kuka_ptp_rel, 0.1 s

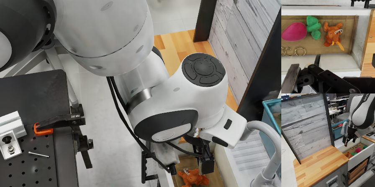R joints 0 54 7 -109 -6 169 5, 608 98 179, 10 10 -99, -7 99 9, 89. Camera 410 -311 973, 10 60 -79, 99 -16 0

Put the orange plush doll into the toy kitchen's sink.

PTP_REL {A1 0.02, A2 -0.68, A3 0.03, A4 -0.63, A5 0.14, A6 -0.13, A7 -0.06}
